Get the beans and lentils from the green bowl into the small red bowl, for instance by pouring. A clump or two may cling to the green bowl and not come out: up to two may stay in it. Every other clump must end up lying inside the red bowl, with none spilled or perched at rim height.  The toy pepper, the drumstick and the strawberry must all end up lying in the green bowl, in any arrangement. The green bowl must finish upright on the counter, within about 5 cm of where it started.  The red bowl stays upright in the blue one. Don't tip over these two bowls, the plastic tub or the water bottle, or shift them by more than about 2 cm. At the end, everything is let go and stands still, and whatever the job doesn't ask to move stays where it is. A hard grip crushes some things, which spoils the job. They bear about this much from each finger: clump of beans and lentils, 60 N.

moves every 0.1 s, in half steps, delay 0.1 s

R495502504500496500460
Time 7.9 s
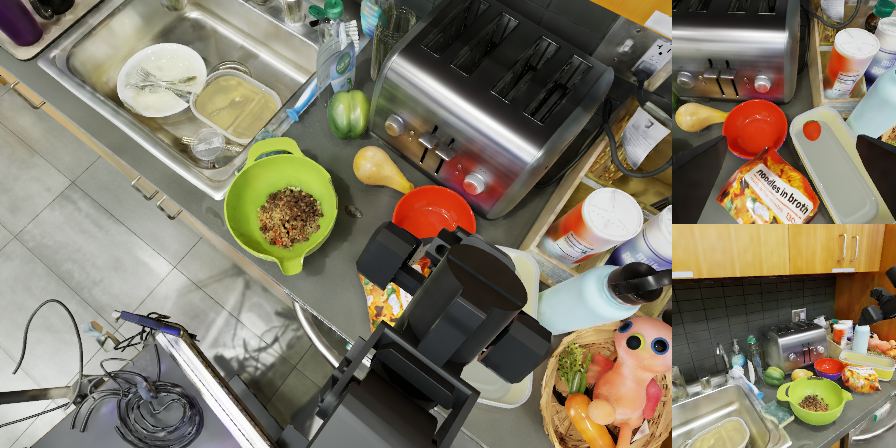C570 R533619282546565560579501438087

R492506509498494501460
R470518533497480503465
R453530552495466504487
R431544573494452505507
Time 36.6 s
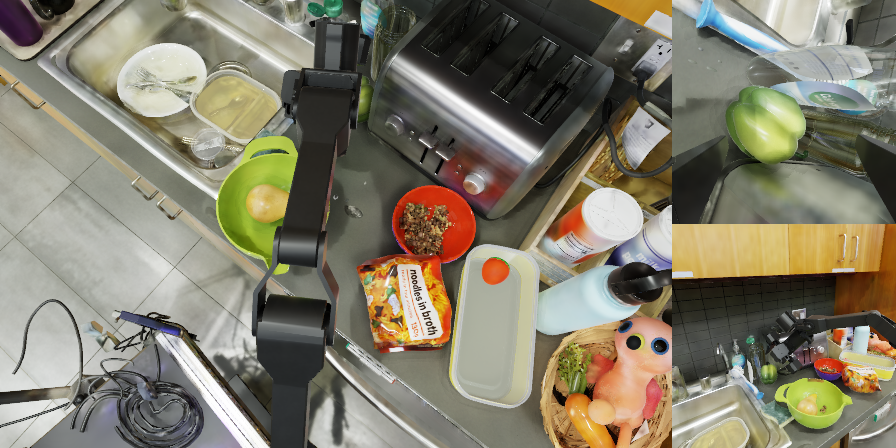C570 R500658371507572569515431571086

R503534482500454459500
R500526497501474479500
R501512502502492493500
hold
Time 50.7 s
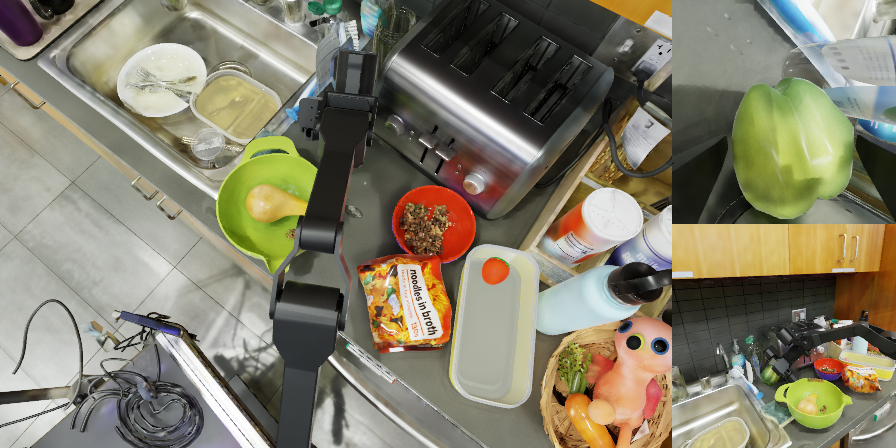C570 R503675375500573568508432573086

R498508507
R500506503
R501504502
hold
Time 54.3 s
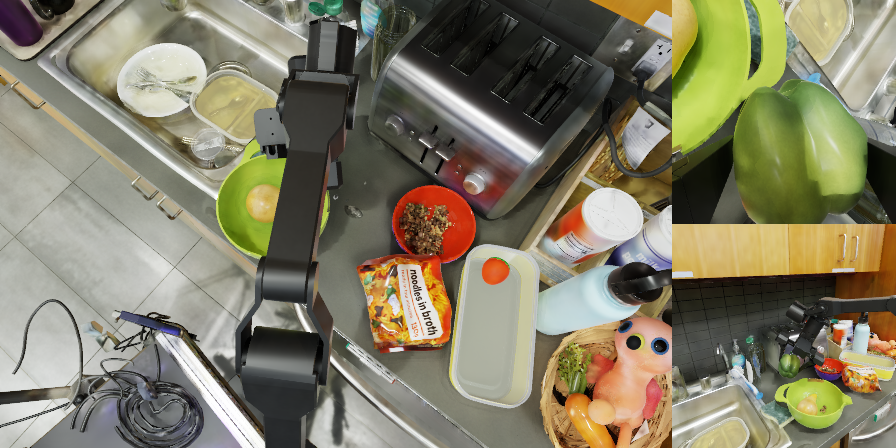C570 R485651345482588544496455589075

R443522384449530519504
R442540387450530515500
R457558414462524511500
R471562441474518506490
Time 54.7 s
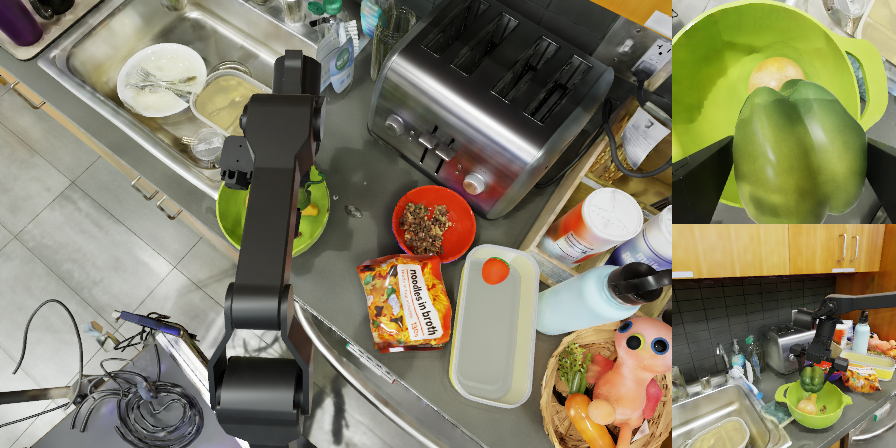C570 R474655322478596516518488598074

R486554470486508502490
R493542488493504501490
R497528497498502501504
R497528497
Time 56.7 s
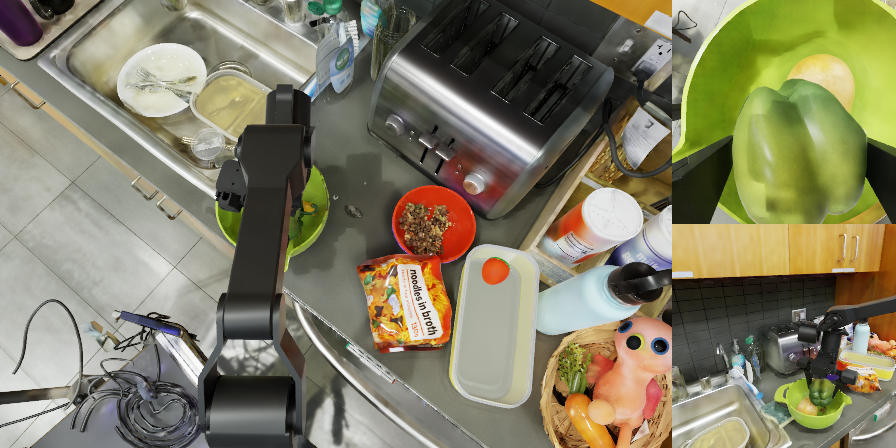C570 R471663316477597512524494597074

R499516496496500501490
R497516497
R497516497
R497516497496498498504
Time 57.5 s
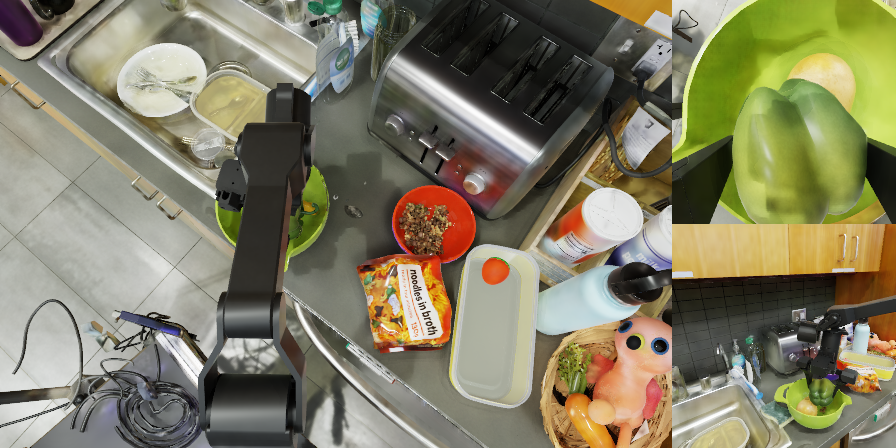C570 R471662316478597510522495597075

R498504491486464462490
R500508490486468467504
R501508492489470471500
R499510493489470471500
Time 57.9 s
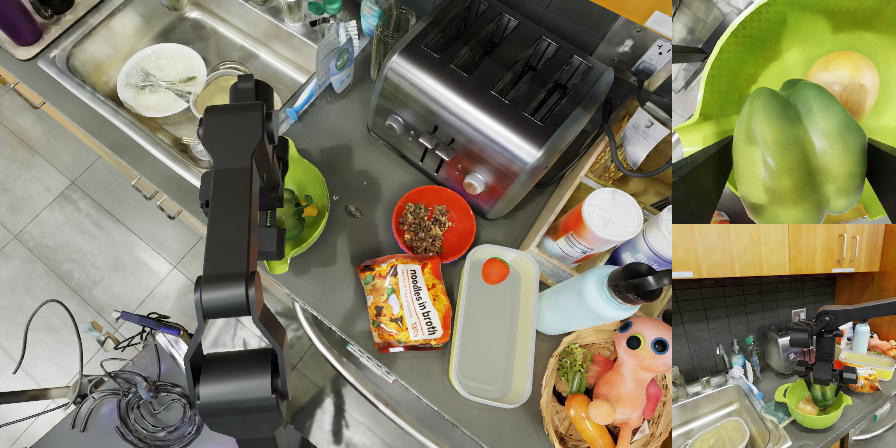C570 R471663314499600499499501600074

R499510496491480479500
R500508497495488488490
R502506499
R499504498499498498504
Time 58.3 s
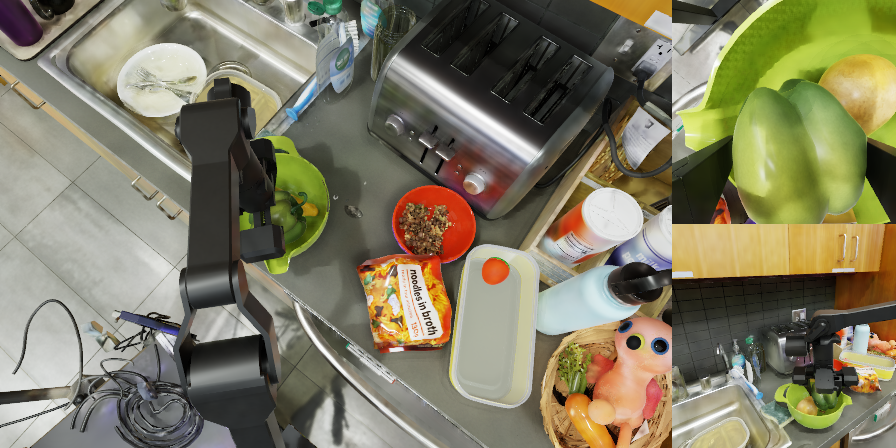C570 R471664313512599495486507599074

hold
hold
R500502500500502500490
hold
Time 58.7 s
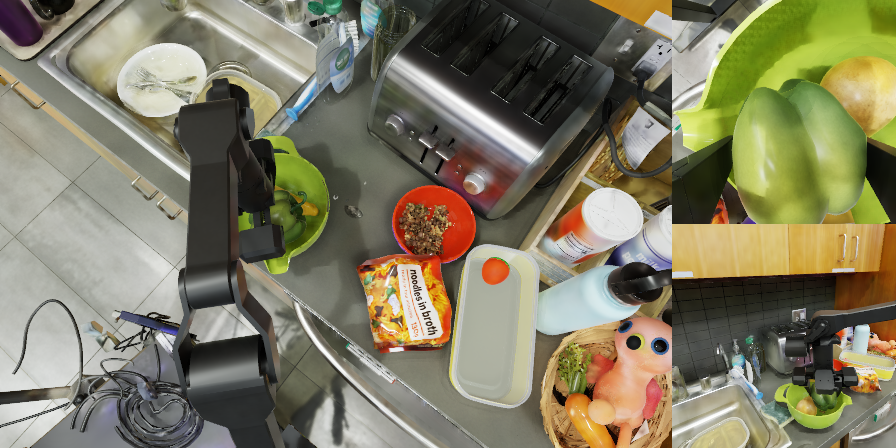C570 R471664313512599495485507599075

R500502500500500500514
R502502499500500500512
R500500500500500500508
hold
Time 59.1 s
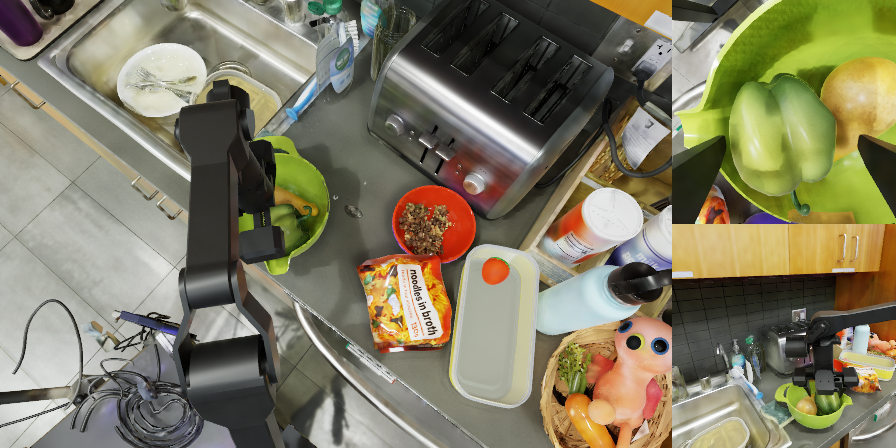C570 R471665313512599495485507599086

R501488502
R500482500501502502500
R519454505514526504500
R538430508526548507500
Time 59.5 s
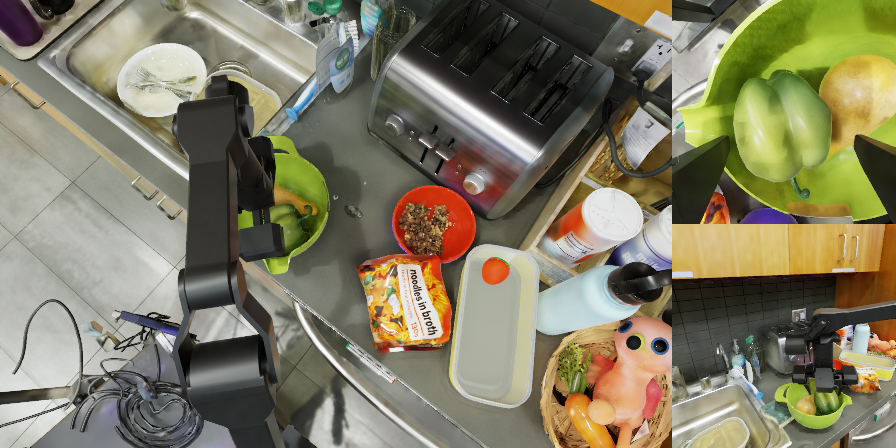C570 R471662313512599496488505599083

R559432503537572511500
R570450494538584515500
R579474479534592519500
R584488467531594521500
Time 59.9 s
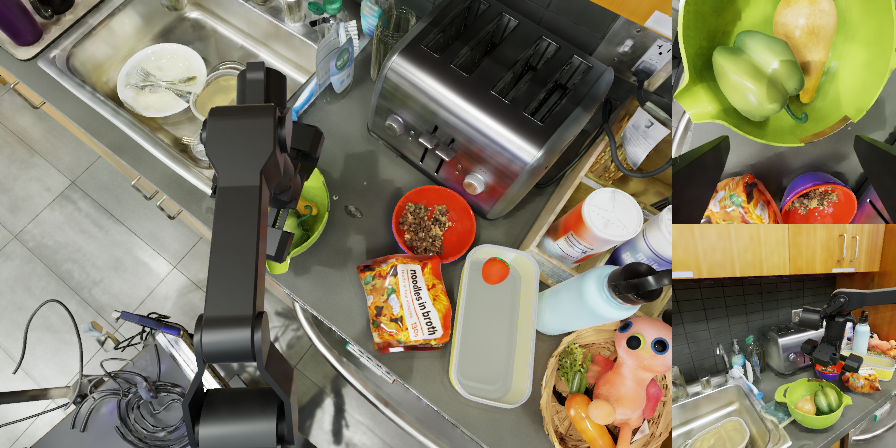C570 R483650313508599515538483591083

R585500458526594522500
R585508455525592524500
R584512457526592525500
R585512458528592524500
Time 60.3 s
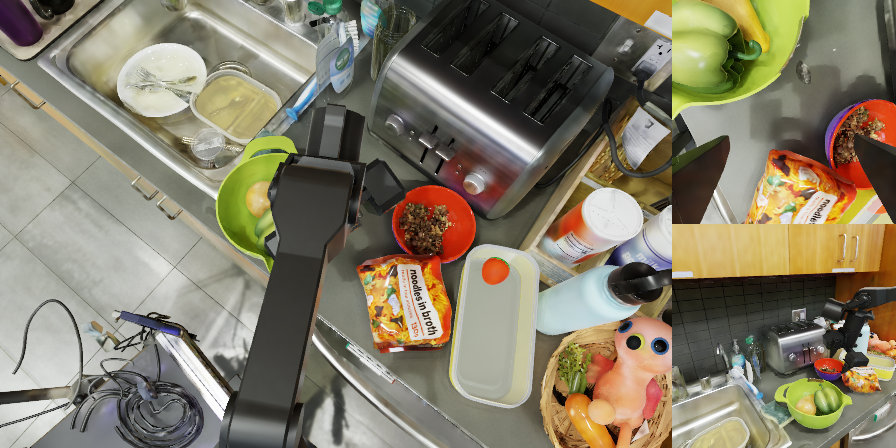C570 R500650305509596527587479544083

R586512462529592525500
R584514464532592526500
R584516464533590527500
R587516464535588526500
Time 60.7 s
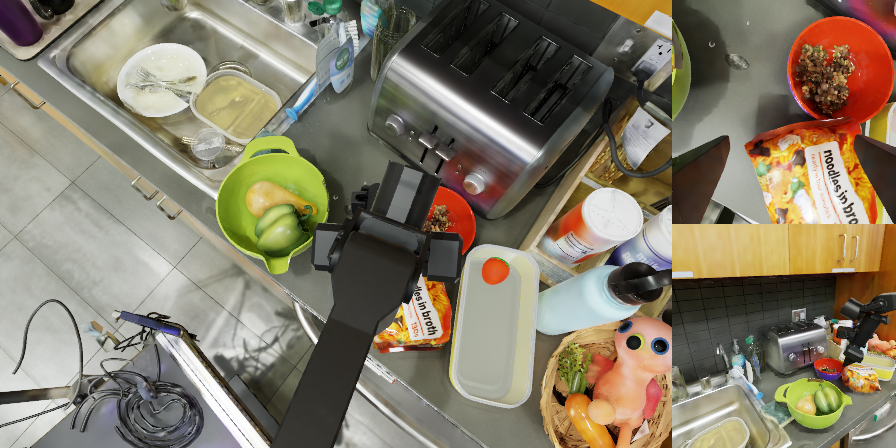C570 R517653297515591539597493478083

R590518461536588527500
R590518461537588529500
R592522460540586529500
R593522462541586528500
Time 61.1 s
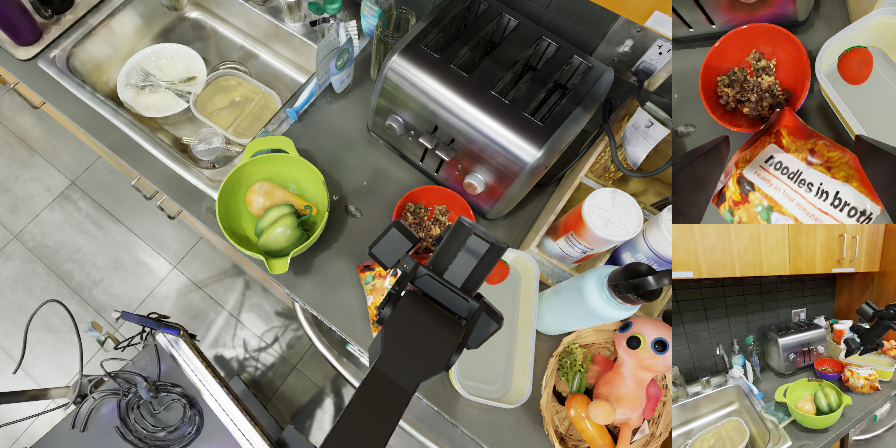C570 R535657290527584547565520427083

R591530469542578525500
R589534476540570524500
R558530491526540515500
R528524503511514507500
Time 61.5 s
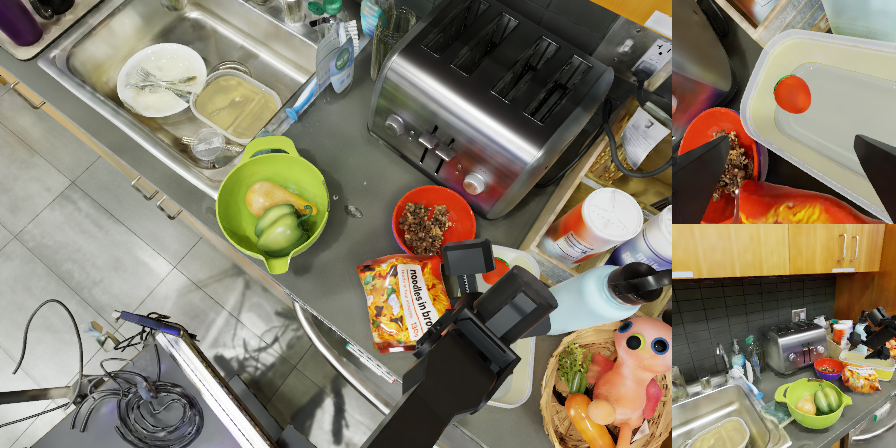C570 R553663284540576551516549414083

R507512505
R501504502
hold
hold
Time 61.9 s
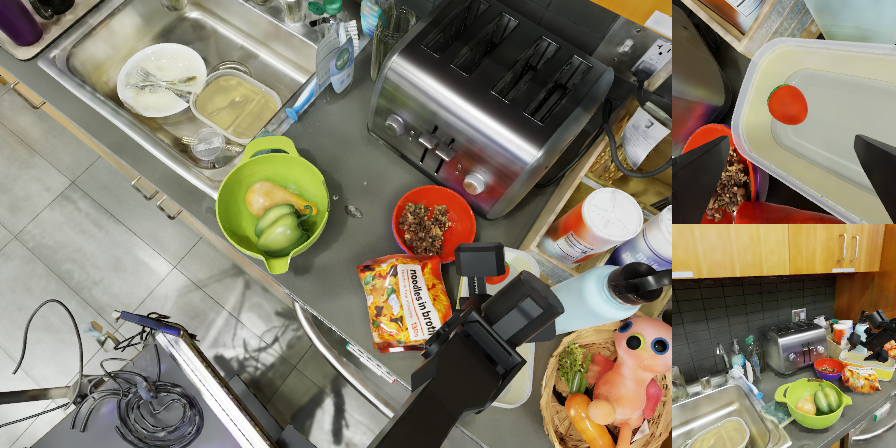C570 R555666285540576552513551415083

R501504502500502500467
R505506506500502500467
R513528518498500504480
R521542529497500505500
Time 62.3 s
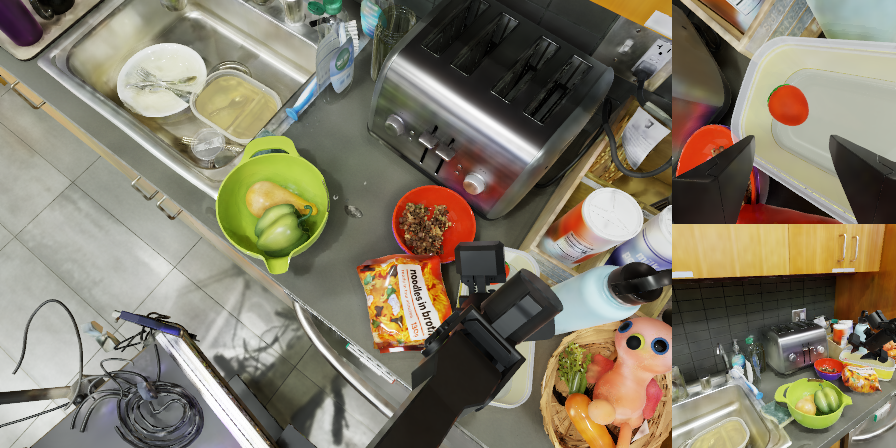C570 R555667286540576551512551415048

R527554535498500504505
R526558538
R521546529500498500500
R515530518
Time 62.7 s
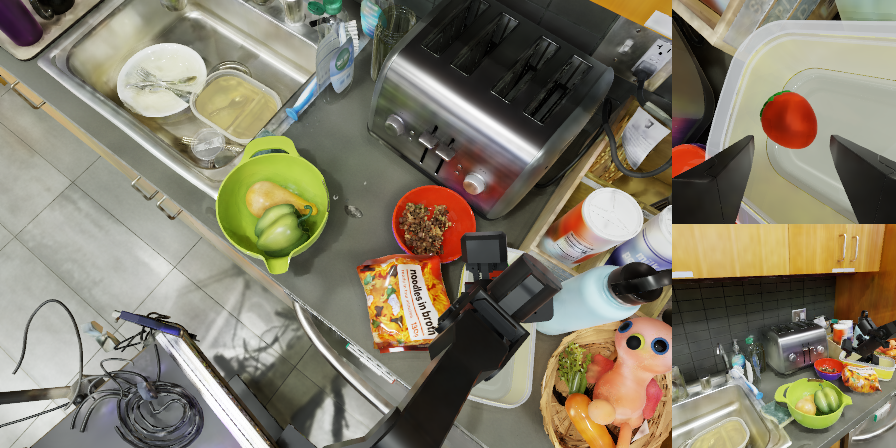C570 R560678292538577551511551414051

R508516509
R504510505
R501506502
hold
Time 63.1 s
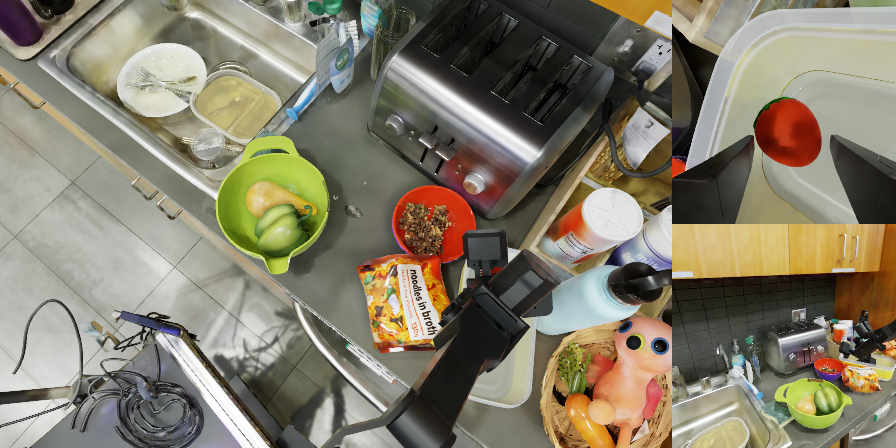C570 R561681294538577551511550414051

hold
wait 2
R503500500505506503500
R504500499511512507500
R506500501513516510500
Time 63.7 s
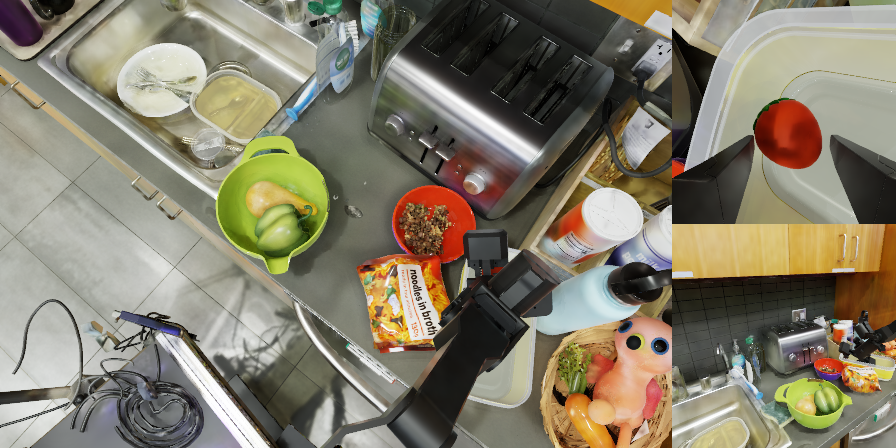C570 R562681294538577551509552415051

R506500501513514510500
R503500500508508506500
hold
hold
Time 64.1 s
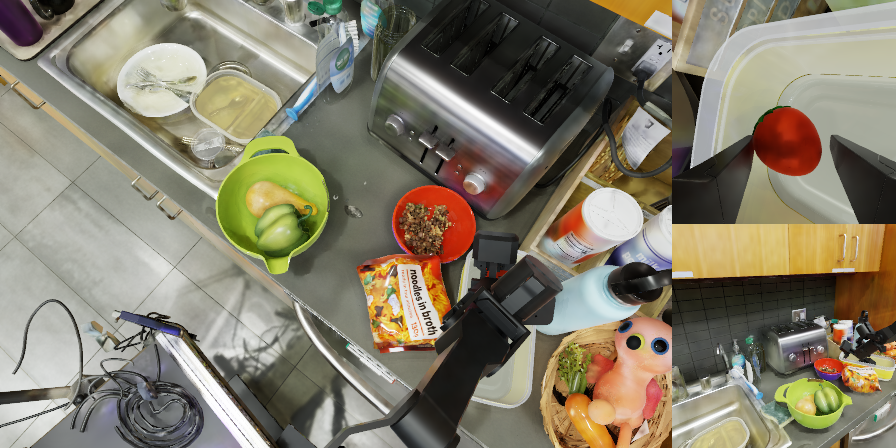C570 R563681294539575553499558419051

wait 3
R500498500500500500494
R500498500500500500494
R500500500500500500488
R500500500500500500488
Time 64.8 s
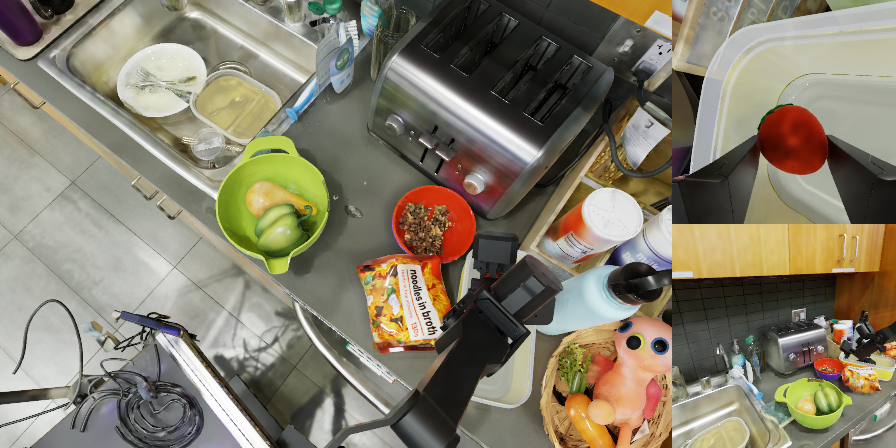C570 R563681294539575553499558419042

R500500500500500500488
R502500499500500500488
R500500500500500500488
R500502500500500500488
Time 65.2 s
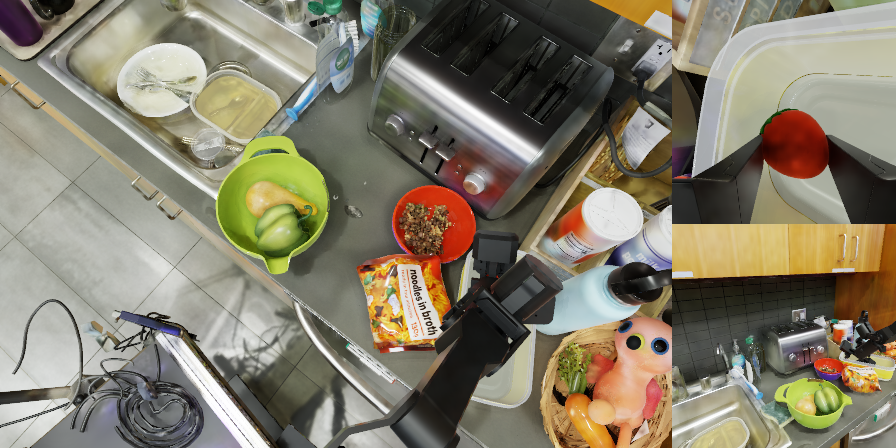C570 R562681294539575554499558419036

R500500500500500500488
R500500500500500500494
R500502500500500500494
R497496497500500500494
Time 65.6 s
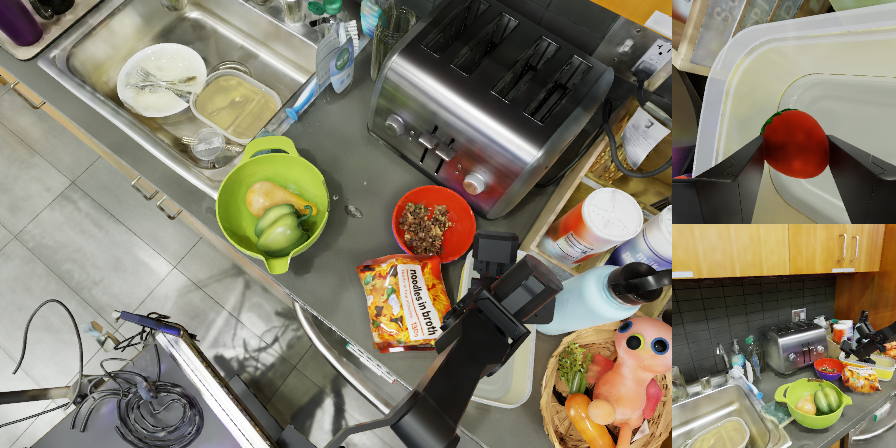C570 R563681294539575554499558419036

R495492494500500500504
R488460489497500500500
R480426485493498498500
R465400498489488496500
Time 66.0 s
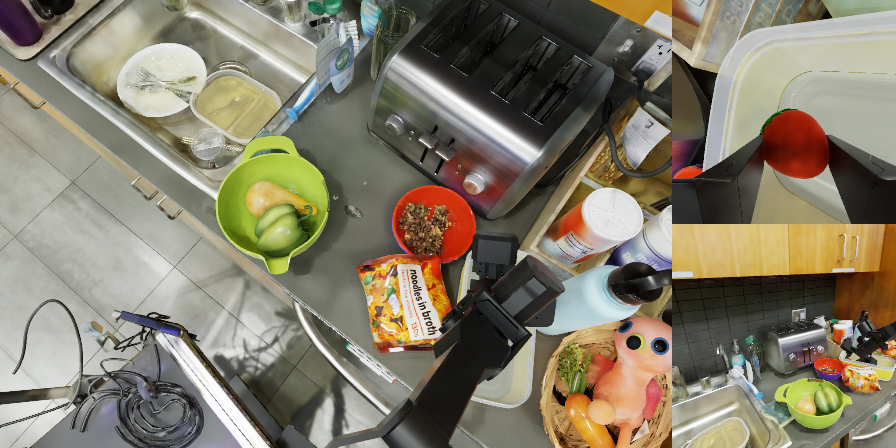C570 R561676293538576553499557418036

R454390510486482493500
R428406529484474493500
R404430541484468493500
R386458551484460493500
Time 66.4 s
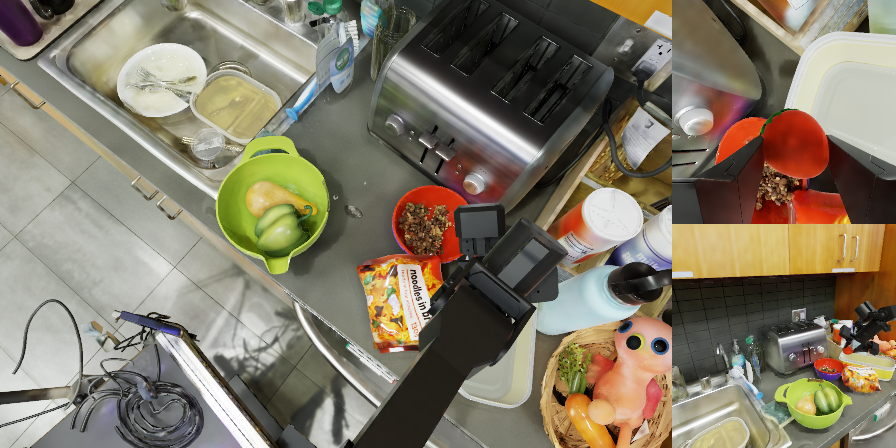C570 R549657296534580550514549414036

R379472554484458493500
R377482555485458492500
R377484558487456490500
R377486558485456489500
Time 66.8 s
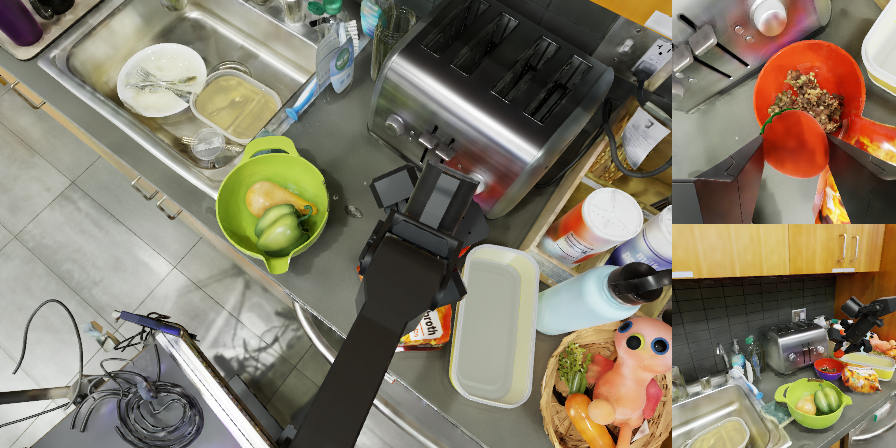C570 R525651307523584550542538417036

R377490558487456487500
R377496558487456487500
R380500558488458486500
R385522562488462486500
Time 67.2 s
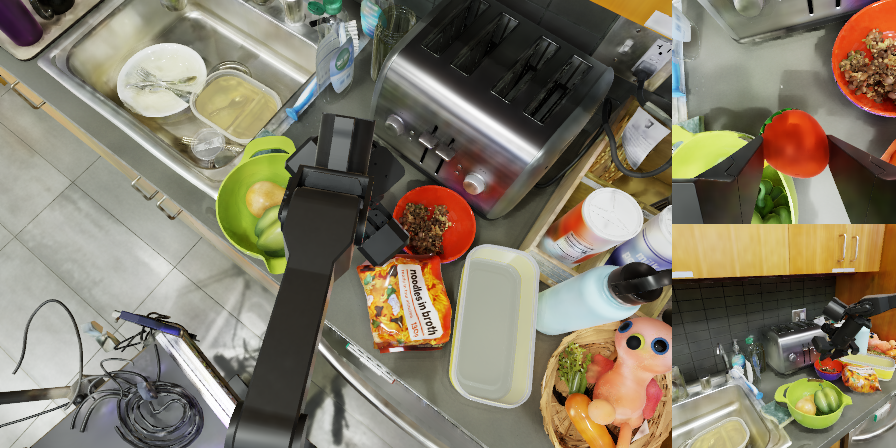C570 R500650319514587548569526432036

R393540565491464486500
R422566560491474489500
R444580552494482489500
R472566531496490493500
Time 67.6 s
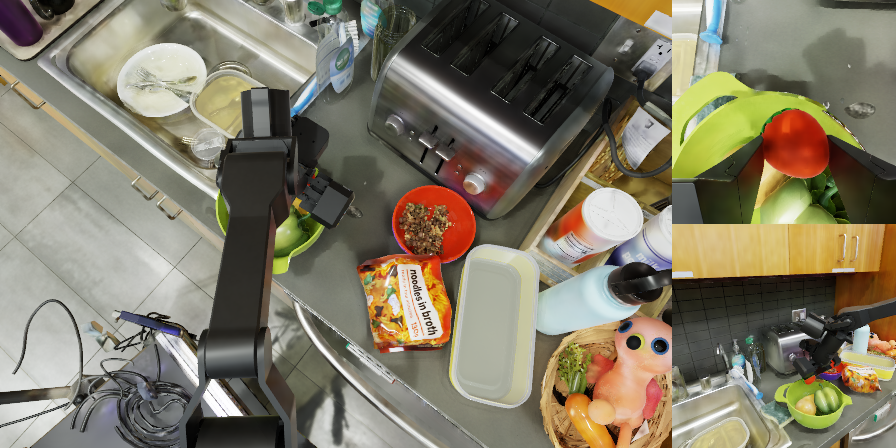C570 R482660330511589544584515448036

R487546516497494497500
R497524505
R498516501
R498506501
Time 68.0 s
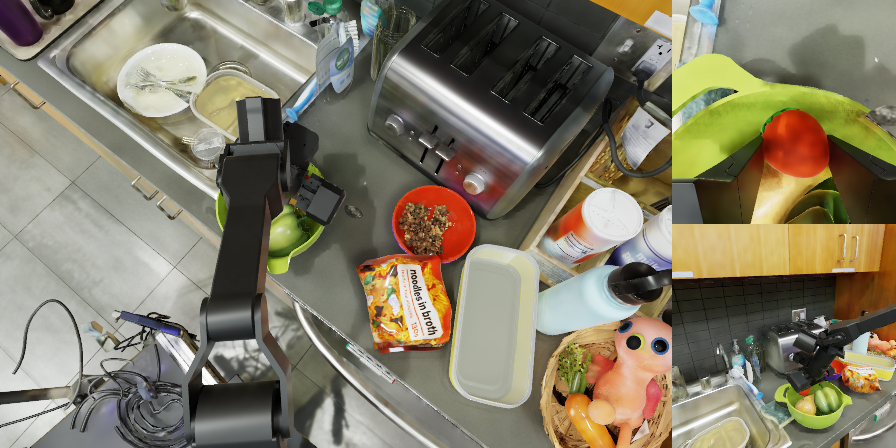C570 R479669333512589543586512451036

hold
hold
hold
hold
R500500500502500499519
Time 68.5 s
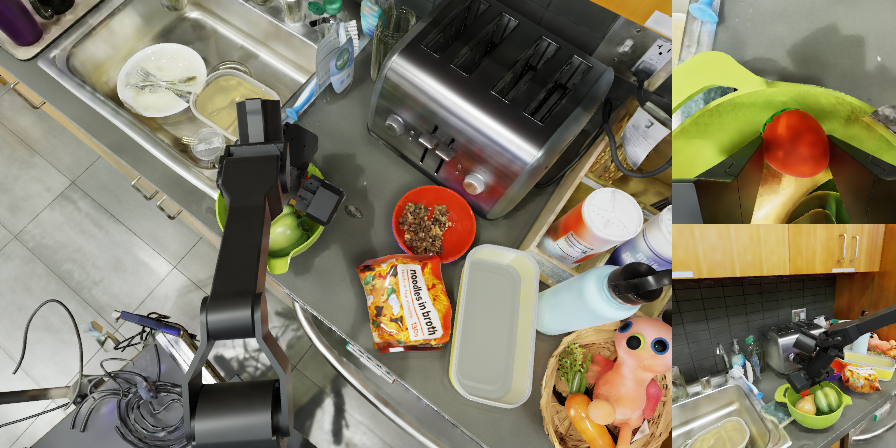C570 R479669333512589543586512451036

R500500500500500500519
R500500500500500500512
hold
R500494497
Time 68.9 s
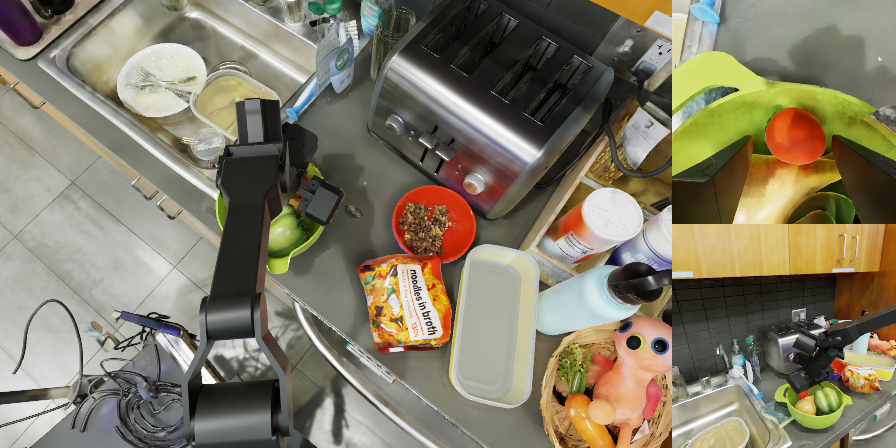C570 R479669333512589543586512451053

R500484497
R501450486504498499500
R502422475507496499500
R515398462514490498500
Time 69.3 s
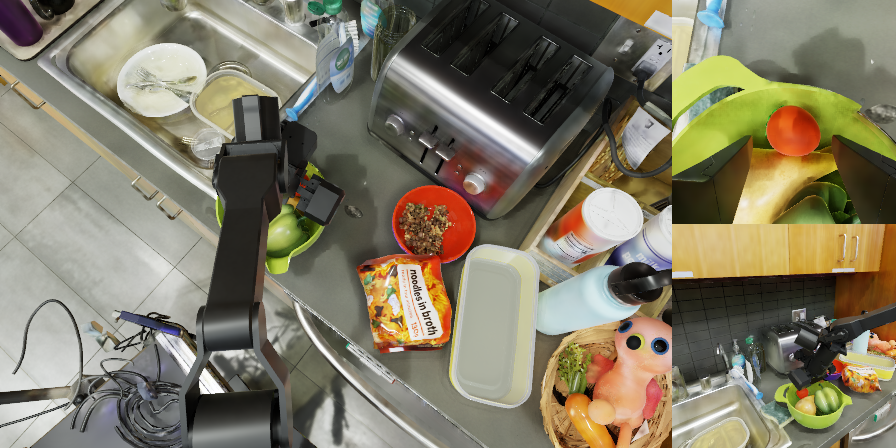C570 R479663332512589545587513452053

R525388455520486496500
R533392452523486494500
R531400453524486491500
R524430467518492493500
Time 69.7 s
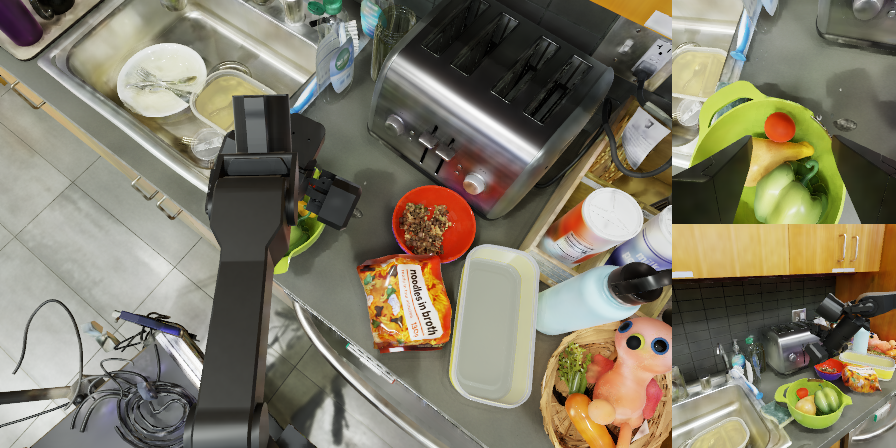C570 R484641323510581558591516461053

R513458481510494497500
R505484493
R500494497
hold
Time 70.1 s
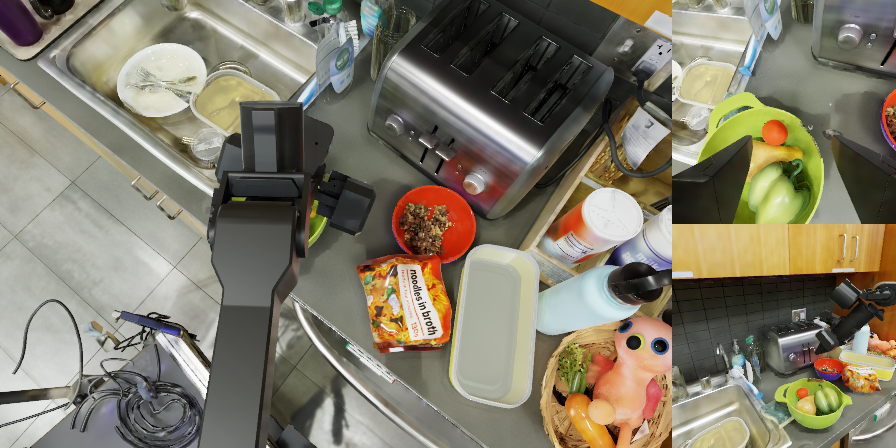C570 R487634320509577564592517466053

hold
hold
hold
hold
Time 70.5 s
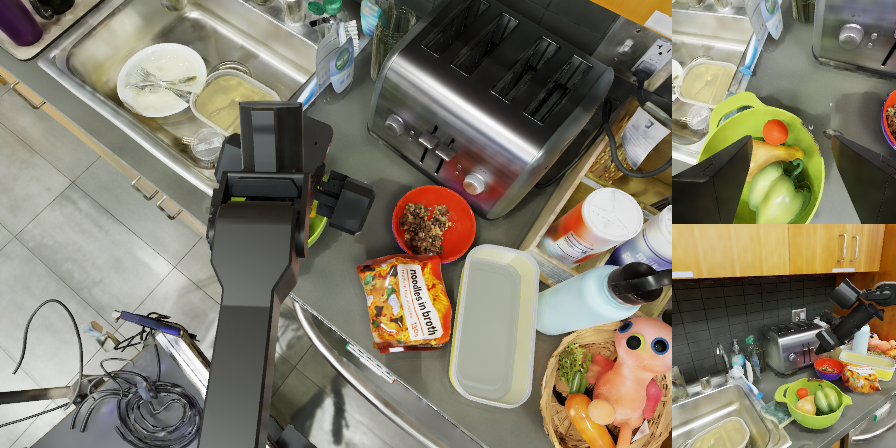C570 R487634320509577564593517466053

hold
hold
hold
hold
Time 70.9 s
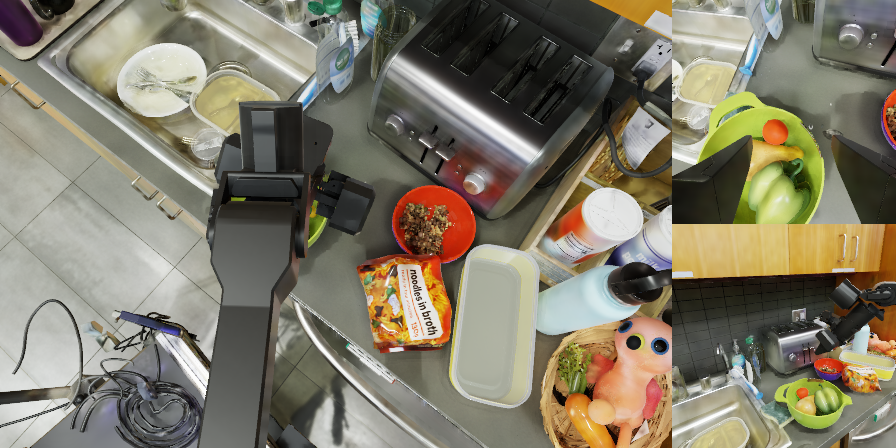C570 R487634320509577564593517466053

hold
hold
hold
hold
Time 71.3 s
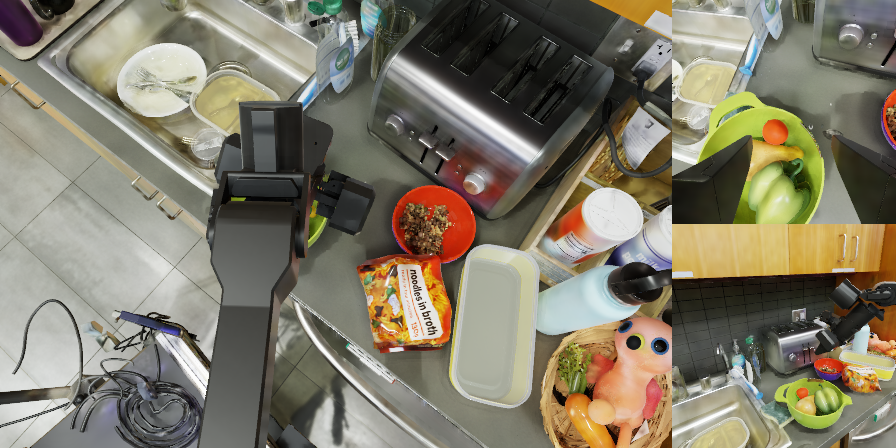C570 R487634320509577564593517466053

done
